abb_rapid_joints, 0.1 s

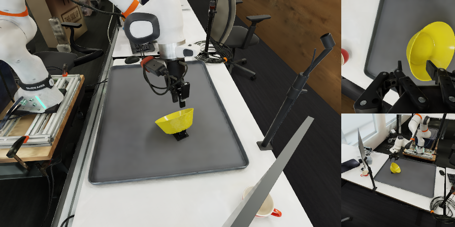R joints -3 23 -17 -109 -10 142 -34, 631 -251 204, 10 -28 -96, -40 87 -30, 50. Camera 561 -776 674, 5 70 -71, 100 -8 0
MoveAbsJ [-2.7,22.5,-17.2,-108.7,-10.4,141.6,-34.0], vmax, fine, tool0;
g_MoveTo 49.9;

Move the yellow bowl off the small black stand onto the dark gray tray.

MoveAbsJ [-3.8,24.6,-16.6,-106.9,-9.4,143.2,-35.8], vmax, fine, tool0;
g_MoveTo 50.4;
